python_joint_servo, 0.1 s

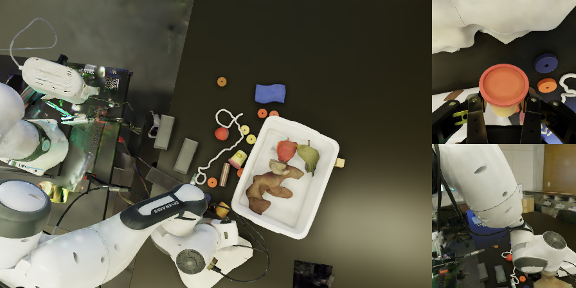R joints -47 52 30 -114 -4 162 -85, 596 -106 61, 17 33 -93, -88 48 1, 44. Camera 568 -47 1139, -3 15 -99, 98 18 0
arm.servo_j([-0.815, 0.904, 0.522, -1.984, -0.076, 2.831, -1.476])
arm.gripper.move(0.044)

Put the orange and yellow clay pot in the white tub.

arm.servo_j([-0.887, 0.658, 0.600, -2.102, -0.056, 2.729, -1.425])
arm.gripper.move(0.004)
